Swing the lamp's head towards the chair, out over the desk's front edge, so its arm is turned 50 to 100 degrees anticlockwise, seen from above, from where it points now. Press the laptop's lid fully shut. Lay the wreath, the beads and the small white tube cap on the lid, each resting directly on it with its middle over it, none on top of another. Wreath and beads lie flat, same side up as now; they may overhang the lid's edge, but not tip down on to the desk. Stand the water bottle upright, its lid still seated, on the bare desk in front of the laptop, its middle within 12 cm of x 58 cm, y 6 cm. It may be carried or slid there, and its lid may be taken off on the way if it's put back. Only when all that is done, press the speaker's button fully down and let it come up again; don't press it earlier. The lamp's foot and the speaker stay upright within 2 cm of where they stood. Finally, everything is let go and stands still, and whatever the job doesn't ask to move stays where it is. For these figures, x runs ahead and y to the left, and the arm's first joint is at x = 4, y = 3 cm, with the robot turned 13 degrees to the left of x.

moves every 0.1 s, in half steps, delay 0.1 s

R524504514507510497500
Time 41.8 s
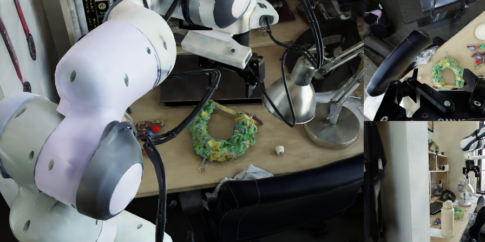C550 R526695434504599487416510553088e461623340

R551506528511520496500
R593512552522536491500
R625516569528548488500
R638518577530552488500
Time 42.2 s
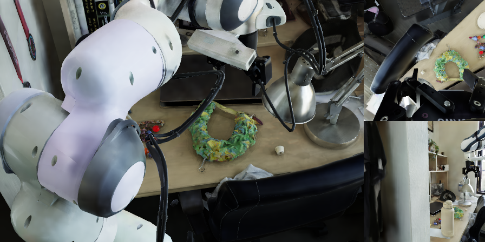C550 R533696438507600493422509561088e463623343

R638518579530554488500
R619514570525548492500
R600510561523540493500
R564502544515526496500
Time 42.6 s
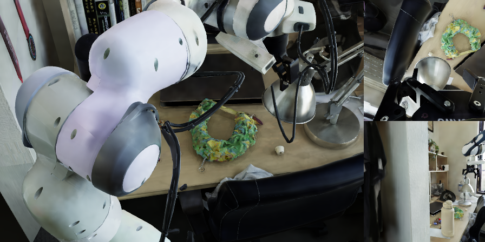C550 R554699448514599506441503581088e468623351

R536498528510516499500
R516494514506510501500
R509492509504506501500
R507494507504506501500
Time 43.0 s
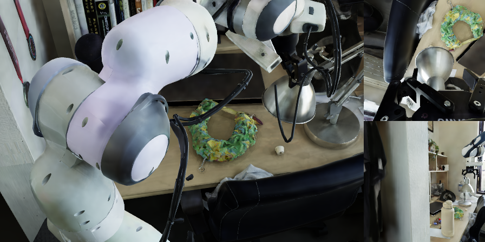C550 R558700451515599508445501584088e470623354

R507496505
R505498505
R506500503
R504500503
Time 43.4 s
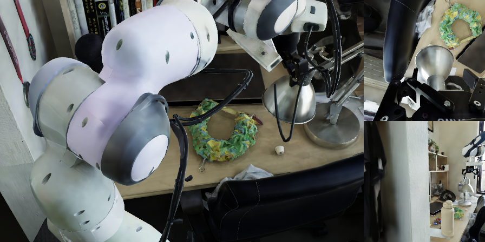C550 R558699451515599509447500585088e471623354

hold
hold
hold
hold
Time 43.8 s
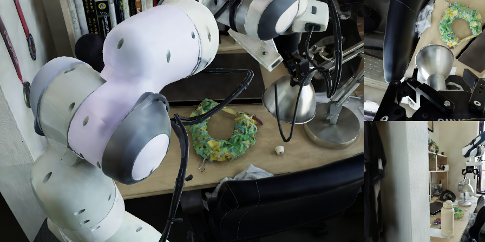C550 R559699452514599509447500585088e471623355

hold
R520516515
R540532530
R564550546
R581562556
R591558558
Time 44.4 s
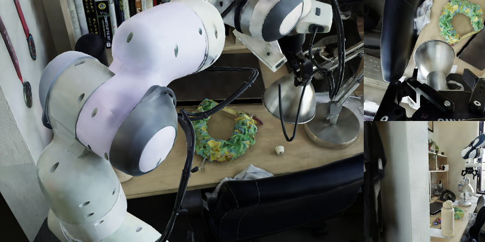C550 R563703456515598510448499586088e474624360

R595550556498494500500
R579528526498488500500
R561512497498480500500
R549498467498472500500
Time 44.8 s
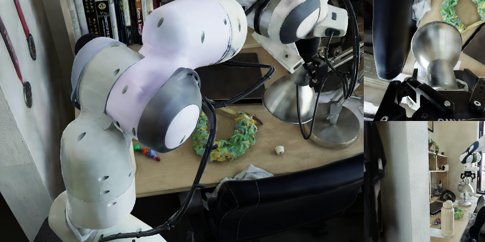C550 R575711462514599509448500585088e482627371

R546490446500466498500
R550490435500460500500
R557490426500456498500
R566490423500452498500
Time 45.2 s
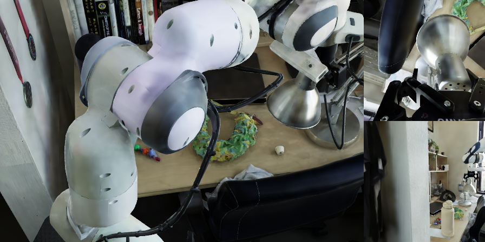C550 R583712456513599511436500577088e485628371

R572492426500450498500
R578492435498448500500
R583496443498446500500
R588498454496446501500
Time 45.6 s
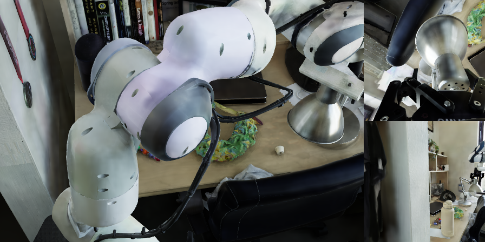C550 R596710444511598516419500559088e489629370

R593500461496446501500
R595500471496448501500
R596500478496448501500
R593500487496452501500
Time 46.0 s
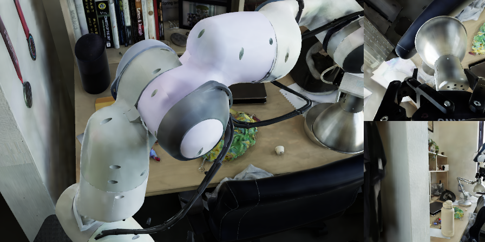C550 R608711439508598518409500541088e496632373

R590500495496454501500
R578498503496458501500
R569498510496462501500
R557498512496468501500
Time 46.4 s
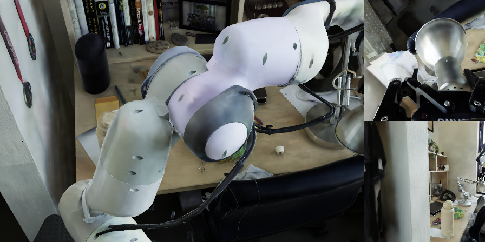C550 R620711437505598518403500523088e507640377

R547496513498472502500
R529496512498478502500
R515494508498484502500
R503492507498488502500
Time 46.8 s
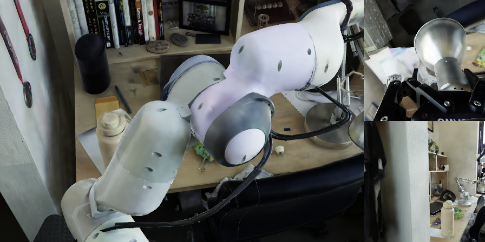C550 R627712438503598518401500514088e514646380

R497492506498490502500
R493492505498492502500
R492492503500492502500
R494494501500494502500
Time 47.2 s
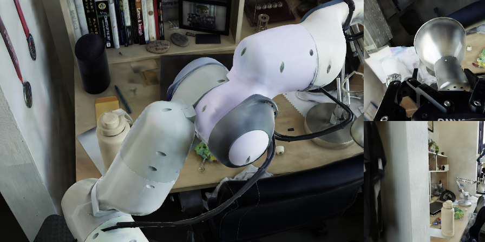C550 R628711438502598517401500512088e516648380

R496496499
hold
hold
hold
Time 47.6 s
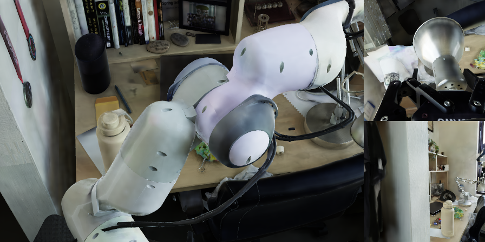C550 R627710439501598517400500509088e516648380

R497464493
R494424485
R473382490
R452358495
